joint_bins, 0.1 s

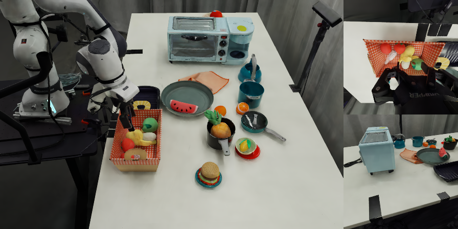R joints 1 -4 -45 -149 13 155 -47, 357 -317 131, 20 -1 -98, 14 99 2, 75. Camera 372 -1124 924, 12 72 -69, 99 -17 0

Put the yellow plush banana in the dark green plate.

126 140 134 131 152 132 112 217
